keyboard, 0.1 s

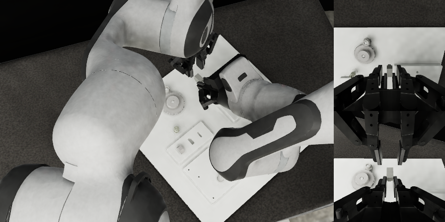R 96 942 433, -45 73 52, 76 1 65, 12. L 67 911 466, 9 99 -11, 77 0 64, 27. Camera 1033, 0 93 36, 100 0 0

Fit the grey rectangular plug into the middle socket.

R> x11
